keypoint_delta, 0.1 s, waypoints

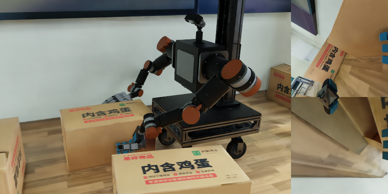R -234 927 2144, -39 90 19, 89 33 31, 139, tips -101 -34 150, -161 -196 130, -134 -218 125, -105 -236 124. L -161 896 1574, -97 -12 -22, -25 48 84, 141, tips -104 36 147, -155 202 129, -125 219 128, -92 229 130. Camera 1111, 0 34 94, 100 0 0

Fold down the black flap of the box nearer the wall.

R509459481491490474488508491t500500500i506508505m499499499 L494502472514496543480468542t500500500i501499501m501499501r501497501
